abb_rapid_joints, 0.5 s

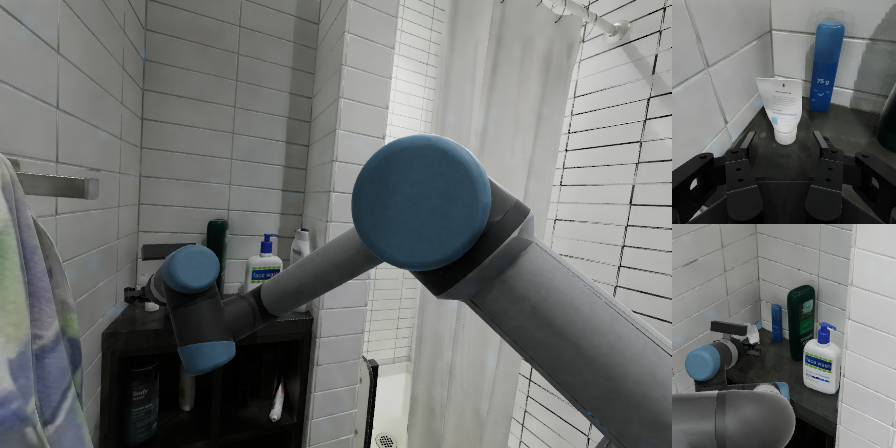R joints -148 -36 73 -189 -109 10, 740 533 343, 88 18 -44, 20 -98 0, 48. Camera 24 518 591, 85 -53 -8, -52 -85 9
MoveAbsJ [-147.7,-36.1,73.2,-188.9,-108.7,9.5], vmax, fine, tool0;
g_MoveTo 47.8;

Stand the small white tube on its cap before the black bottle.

MoveAbsJ [-148.8,-31.1,65.7,-186.7,-107.2,8.7], vmax, fine, tool0;
g_MoveTo 47.9;
